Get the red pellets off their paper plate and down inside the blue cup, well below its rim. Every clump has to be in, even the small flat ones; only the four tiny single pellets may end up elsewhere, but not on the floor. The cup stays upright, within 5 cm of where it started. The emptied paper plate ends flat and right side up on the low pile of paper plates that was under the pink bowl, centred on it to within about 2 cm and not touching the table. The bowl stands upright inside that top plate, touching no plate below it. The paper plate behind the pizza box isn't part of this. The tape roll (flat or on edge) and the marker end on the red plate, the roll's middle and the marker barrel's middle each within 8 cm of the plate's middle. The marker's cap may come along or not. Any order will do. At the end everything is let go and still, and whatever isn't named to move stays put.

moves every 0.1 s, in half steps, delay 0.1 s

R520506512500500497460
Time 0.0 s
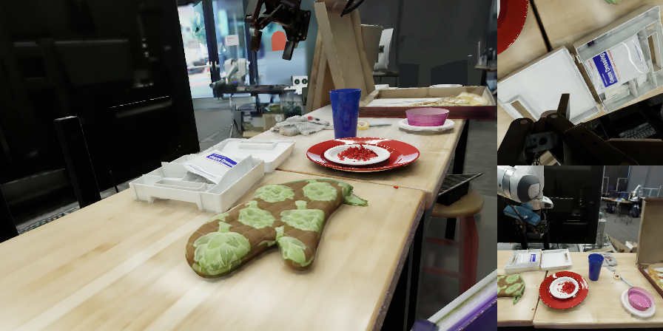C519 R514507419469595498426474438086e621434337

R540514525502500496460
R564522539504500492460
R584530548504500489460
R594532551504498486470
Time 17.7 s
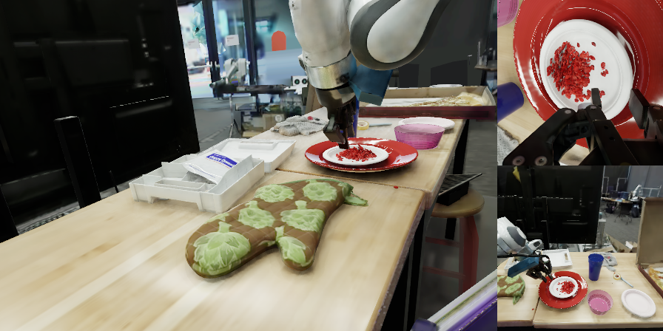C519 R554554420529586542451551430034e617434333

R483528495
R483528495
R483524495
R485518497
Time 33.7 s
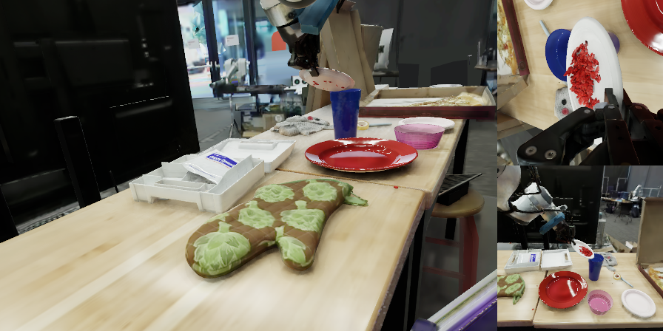C519 R548519465543580542444560443007e604437356

R518482484496504501493
R515484480
R514486479
R514486479
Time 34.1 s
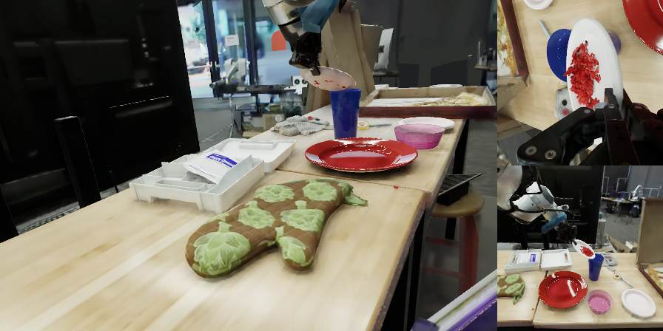C519 R548518466543580542444560443007e604437356

R514486479
R515486480
R515488483
R513492487
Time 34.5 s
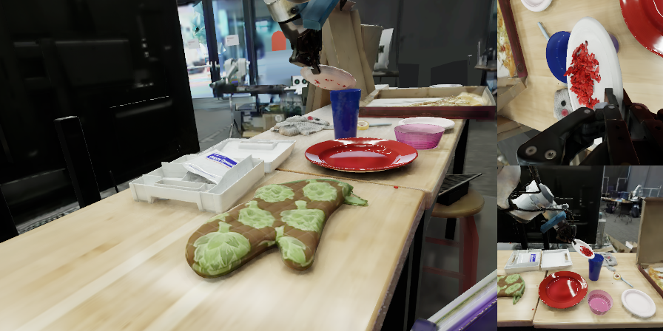C519 R549517464542581540443559443007e605436355

R509500493
R506504495
R503506498
R502506499
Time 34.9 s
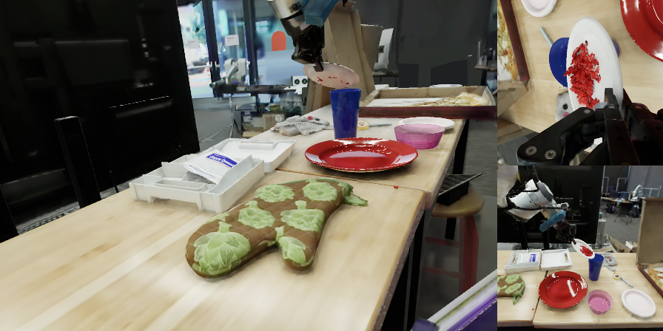C519 R550516463543581540443559443007e605436354

hold
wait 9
R501492504498500507493
R505486506491500512493
R509480508485500517493
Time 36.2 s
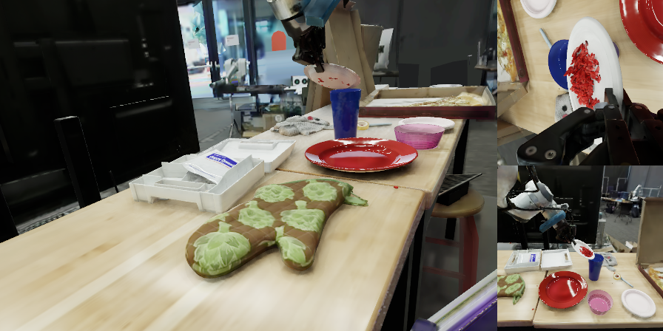C519 R550516463542582539442557442007e606436354

R511474511482498519493
R511472517480496523493
R509474521477496526493
R507476522475496527493
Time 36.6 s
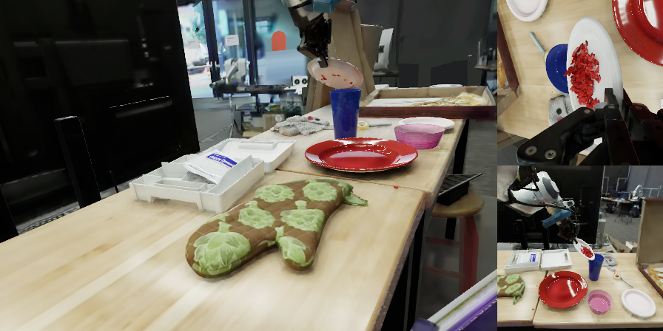C519 R553513464534589531436546438007e608435353

R507478525474496525493
R505480526476496524493
R506482523477496523493
R505484522479498519493
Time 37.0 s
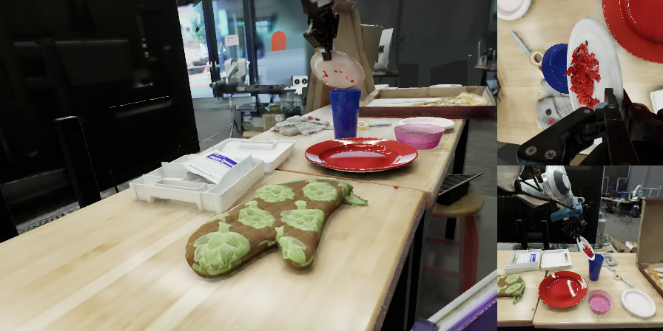C519 R556509466521595521432530434007e609435353

R502488519480498516493
R501490517480498513493
R501492517480496513493
R500492520480496513493
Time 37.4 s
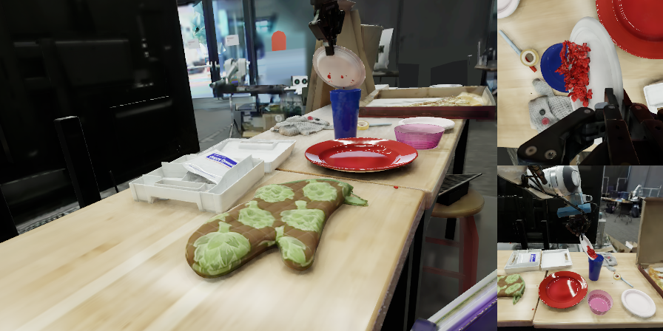C519 R558507468514598515429520432007e610435355

R502492519480496513493
R503494520480498513493
R503494520480498513493
R502494522480498513493
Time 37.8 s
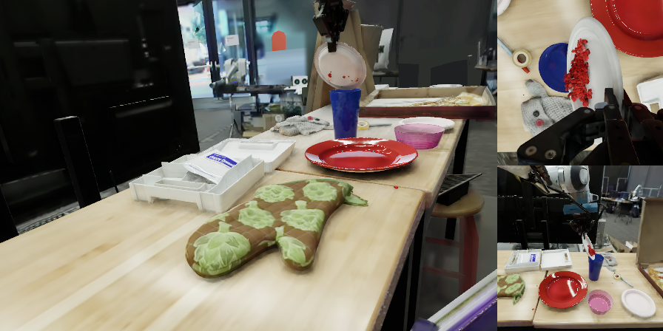C519 R560505470507599508428510431007e610436357

R502496522480496513493
R502496522480496513493
R502496522478496515493
R504496525477496516493
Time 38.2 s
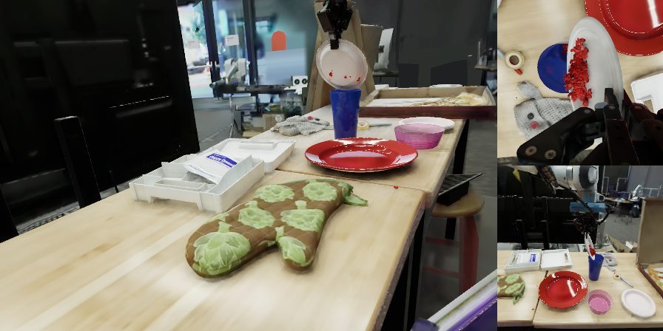C519 R562504472500600501428501430007e610437361

R507494528476496519493
R512494531473496521493
R516494536470496524493
R517496538470496526493
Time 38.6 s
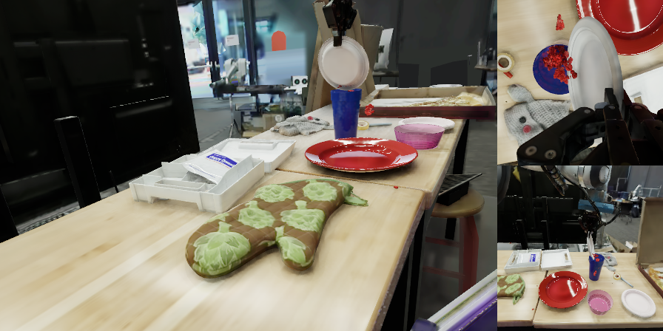C519 R566502474489599489429485431007e611439368

R513500539471496525493
R508502537475496520493
R504504530478496517493
R500504526481496515493
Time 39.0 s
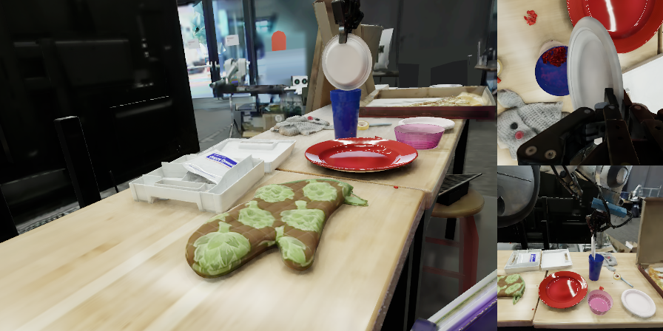C519 R569501478480596481431472433007e611442375

R499504524483496514493
R503504523483496514493
R503504520484496512493
R501506517487496510493
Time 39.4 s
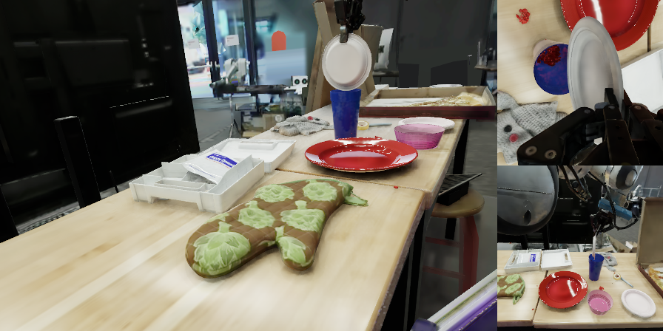C519 R570501480474593475433464435007e612444380

R498506514491496507493
R495506509491496505493
R493506508492496503493
R494506505492496503493
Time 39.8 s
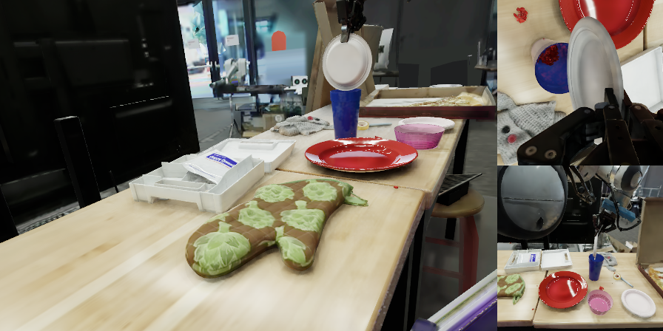C519 R570501481472592473434462436007e612446383

R494506505494496502493
R495508507494496502493
R498506507
R498504504
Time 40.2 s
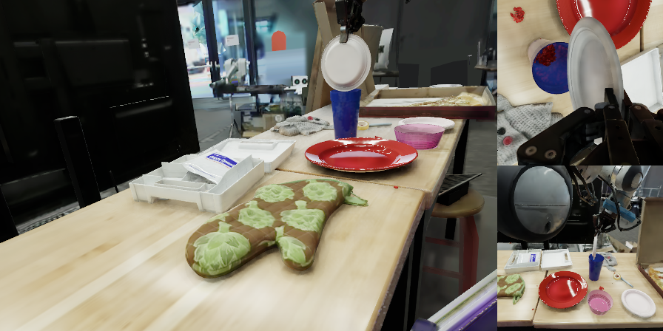C519 R570502481472591470435459436007e612447385

hold
hold
R502496496
R502496496
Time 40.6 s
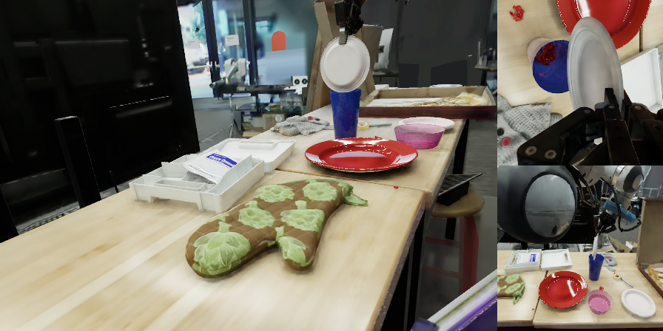C519 R569502482472591470436459436007e612448387

R502498496
R502500496
R502500496
R502500496
R502500496
R501500494
R501500494
R501500494
R501502494
R499502496
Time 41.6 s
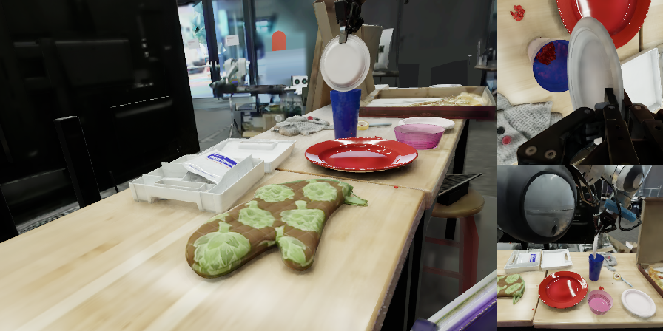C519 R570501482472591470436459436007e612448387

R500504497
hold
hold
hold
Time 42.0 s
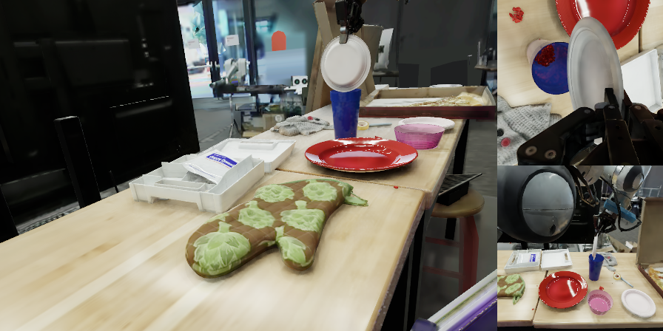C519 R570502481472591469436458436007e612448386

hold
hold
R487490490511500491493
R471480477521500481493
R464474464531500471493
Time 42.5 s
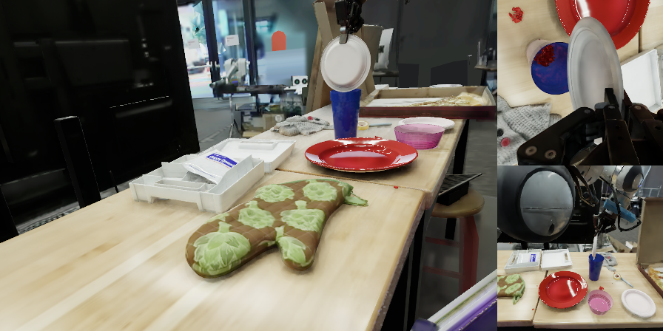C519 R569501481473592471436461434007e611446383

R462472451537502460493
R493494459541502458493
R528520471543502458493
R563546489539502462493
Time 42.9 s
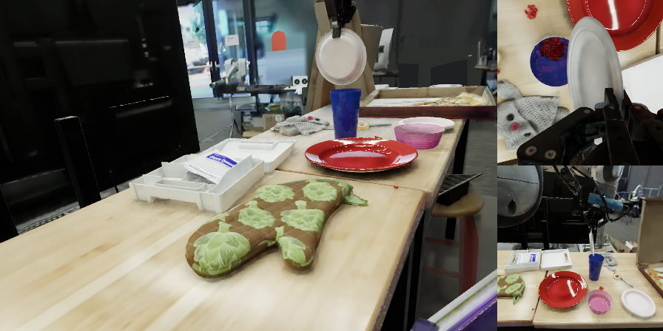C519 R566499476493599491432489428007e610440370

R581562500534504468493
R587568507531502471493
R565550508524502479493
R564544510524502479493
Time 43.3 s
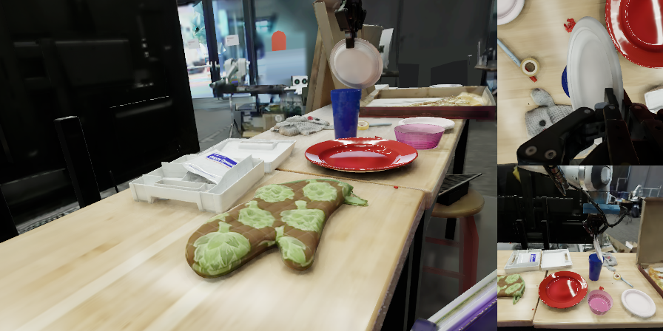C519 R577507477505600505432507427007e612436360

R566550509524502479493
R575560515527502476493
R557548511521502481493
R557546511522502480493
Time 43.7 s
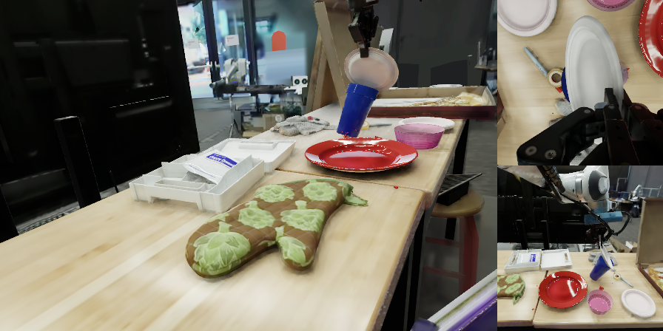C519 R587515478515598514433520428007e614435355

R561542516527500479493
R570546518530500476493
R555532515524500481493
R558532515524500481493
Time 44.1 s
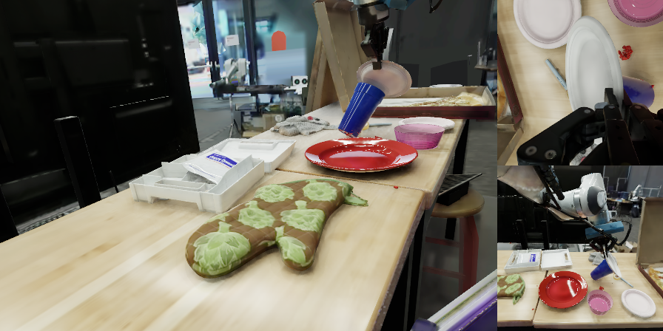C519 R596523479524594524436534431007e615435352

R560530519527500479493
R570536524530500476493
R553526519525500483493
R553528519525500483493
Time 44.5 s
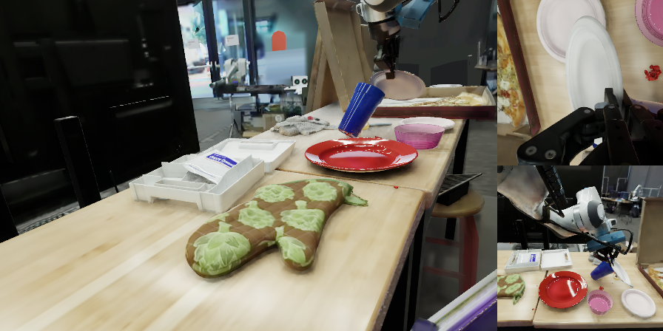C519 R605529480532589532440545434007e616434350

R557528524528498481493
R568532528531498478493
R551524523525498483493
R551528523524498486493
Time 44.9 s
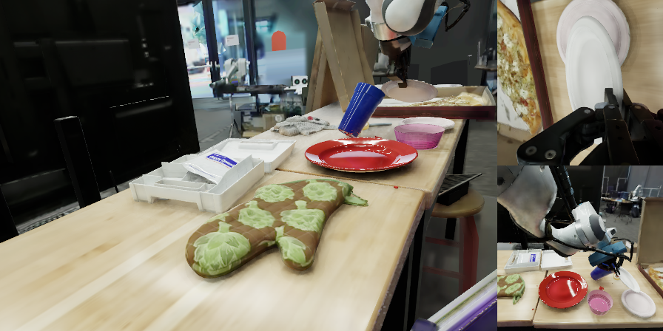C519 R616536481541581542447559439007e617434350

R554530529528498483493
R563538534530498479493
R547534534522498485493
R536540533518498491493
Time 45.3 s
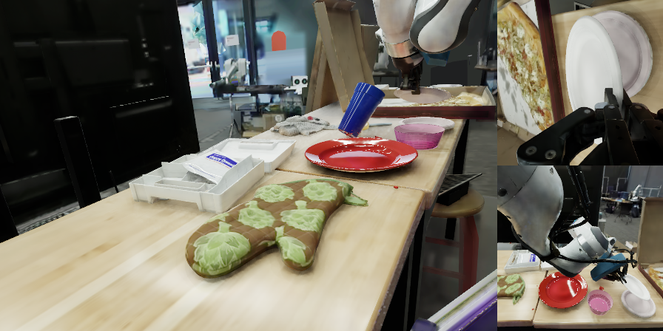C519 R625542481549571550454570446007e617435353

R526536536517498492493
R523534535517498492493
R520534535515498493493
R516528536515498496493
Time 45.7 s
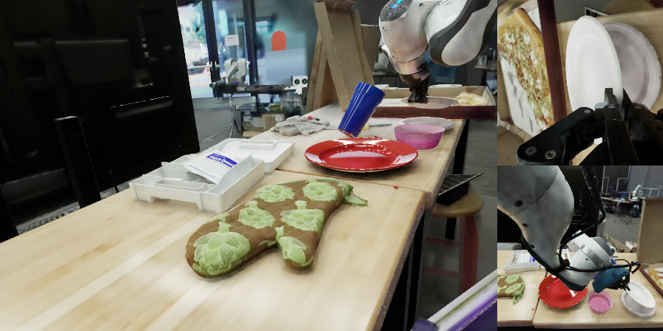C519 R629548482552566554457575449007e617436357

R509516534512498499493
R503512533510498500493
R500508533508498501493
R499508534508498501493
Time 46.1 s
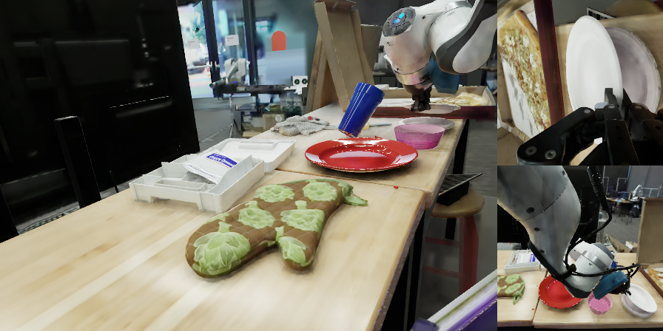C519 R631551482552565555458576450007e618436360

R499510534507498499493
R499512534507498499493
R499510534507498499493
R499504534507498499493
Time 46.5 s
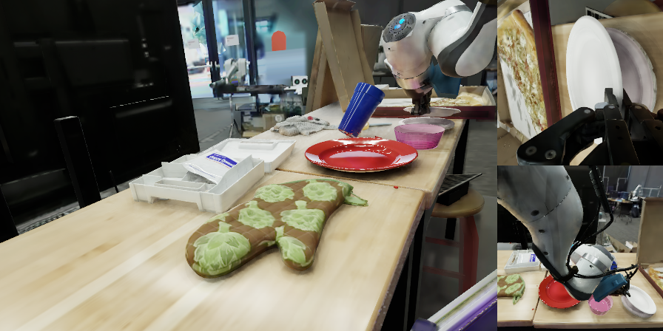C519 R631554482552565555458576450007e618437362

R499498534507500499493
R500492536508500501493
R498490537508500501493
R498488537507498499493
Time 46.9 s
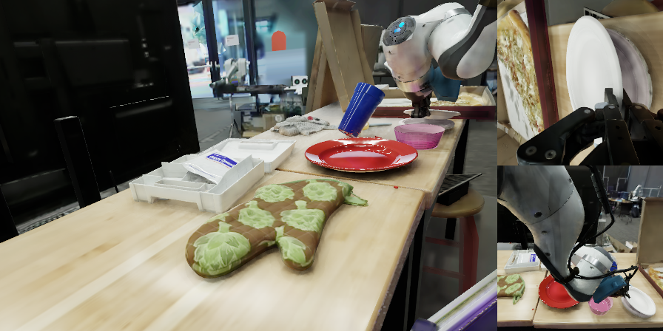C519 R631555482552565555458576450007e618437363

R498488537507498499493
R499492534506498501493
R500496526
R498500517
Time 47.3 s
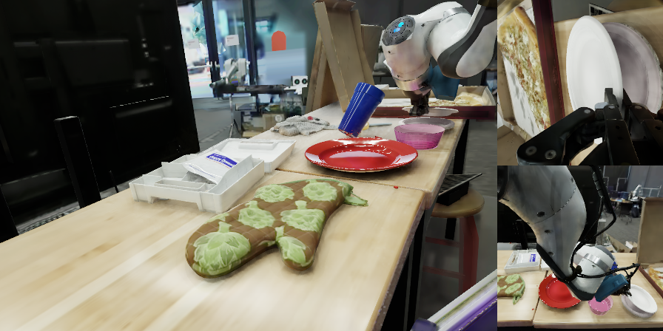C519 R631554485552563557458578452007e618437364

R498502507
R496502501
R498500497
R498498497
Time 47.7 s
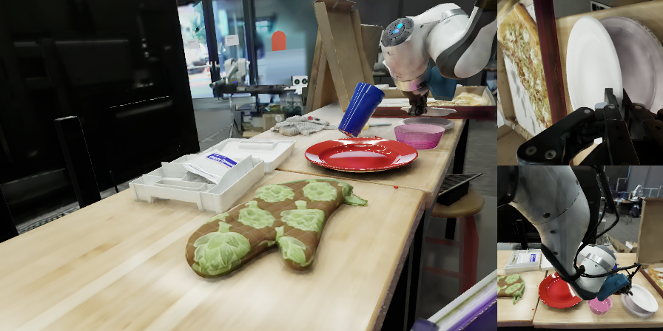C519 R631554487552563558458577452007e618438365

R499498496
R499498496
R499498496
R499498496
R499498496
R499498496
R499498496
R501498494
R502498496
R502498496
R502498496
R501498494
R501498494
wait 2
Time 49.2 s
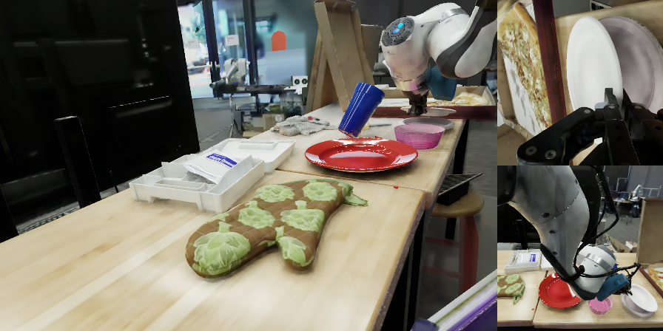C519 R631554486551563558458577452007e618437365

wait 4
R498508501
R496516501
R496522501500502500493
R494526502
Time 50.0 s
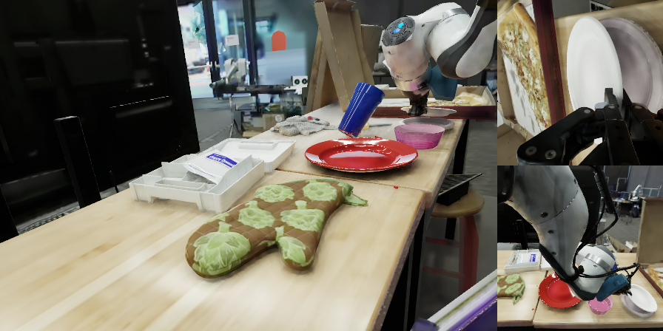C519 R630555486551564558458577452007e618437365

R495524504503504500517
R498520507502502499517
R499514508502502499516
R501510507502502499508
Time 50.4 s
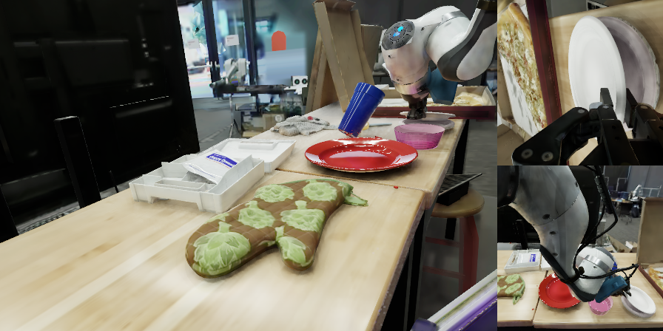C519 R630557485551564558457577452024e617438366

R501508507
R501508507
R501508507
R499504508
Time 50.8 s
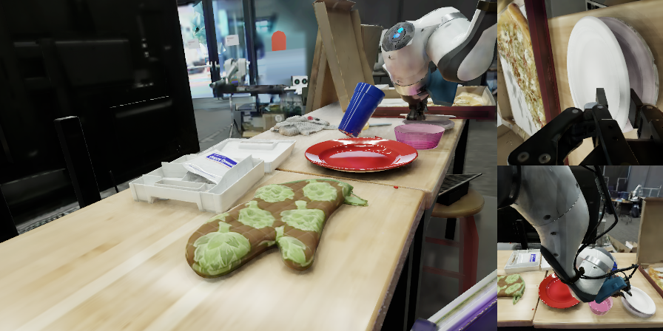C519 R630557485551564558457577453024e617438366

R499502508
R497498510
R499498508
R493504501497500502500
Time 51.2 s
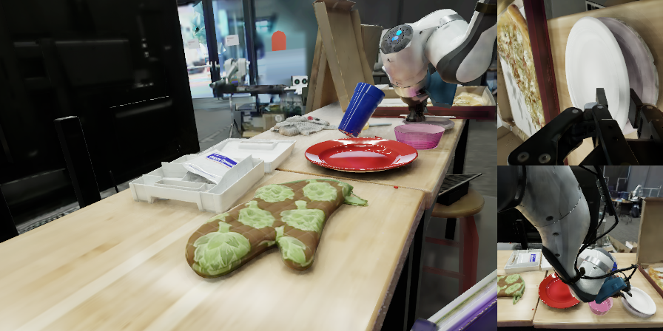C519 R630558486552563558457578453024e617438367

R488510491494500505500
R482514481489500509500
R478514472484500512500
R473508465481500515500
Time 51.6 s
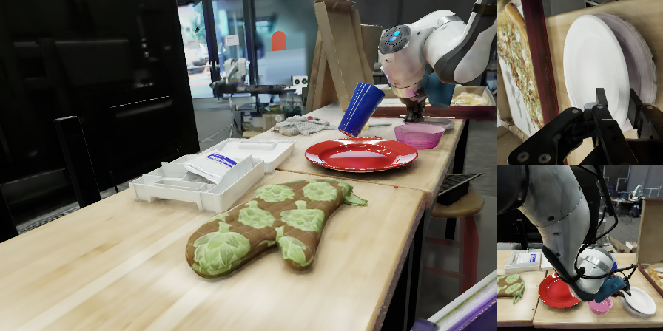C519 R628559485551566556455575452024e617438367

R469502458478498517500
R472476458478498520500
R475450459476496521500
R482432464480496520500
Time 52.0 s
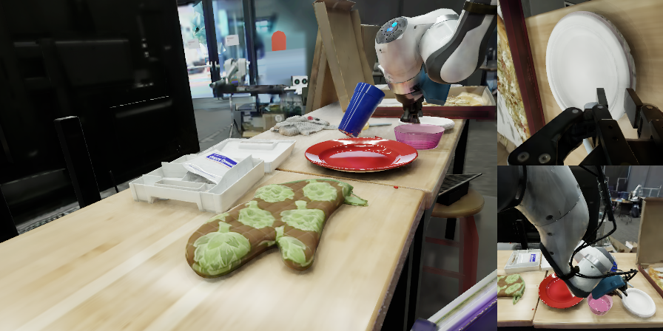C519 R625559483547574548449567446024e617438365

R488424466482494519500
R492444468488494514500
R495468471492494509500
R499488473495494507500
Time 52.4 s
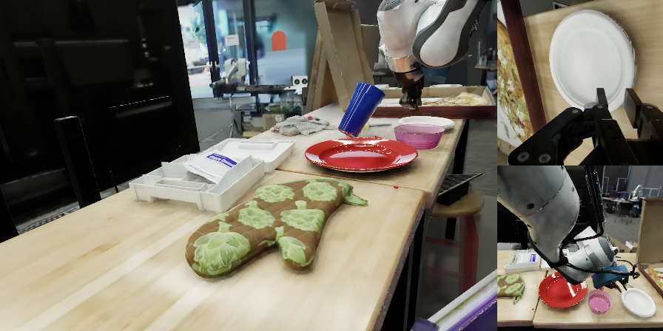C519 R623550482542579544446561442024e617436359

R500498474497496505500
R500498477497496505500
R500496480497496505500
R499494486498496504500
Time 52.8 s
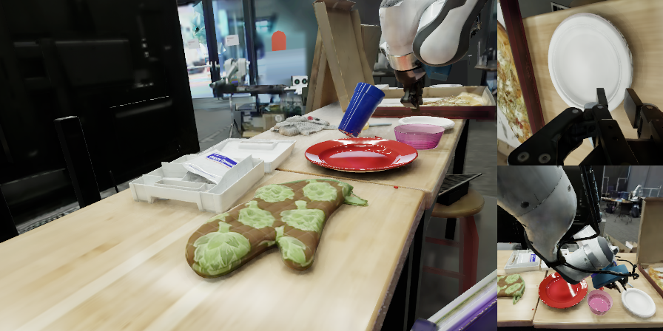C519 R623550480541580543446560441024e617435357

R499492488
R498494494
R498498497
hold
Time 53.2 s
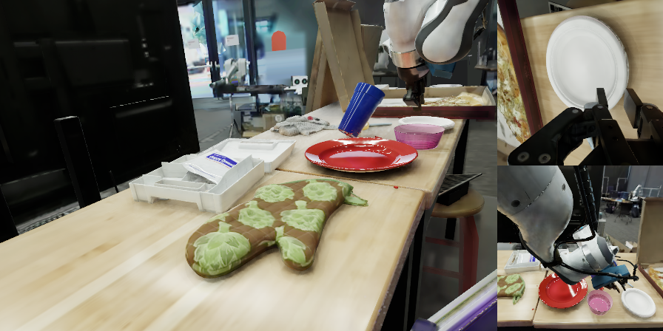C519 R623549478540581544446559440024e618435355

R500504503
R501504504
R501504504
R501504504
R501502504
R501502504
R501502504
R501502504
R499502506
R499502506
R499500506
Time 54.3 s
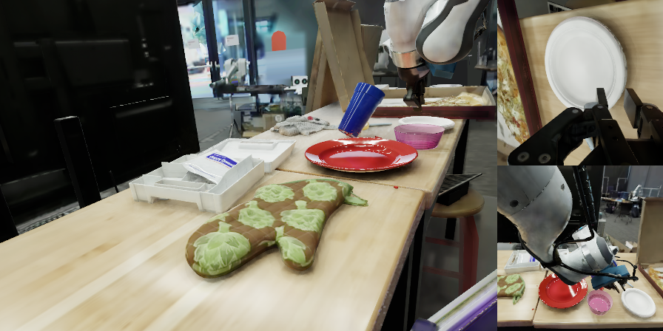C519 R623550478540581543446559440024e618435354

R499498506
R499498506
R501498504
hold
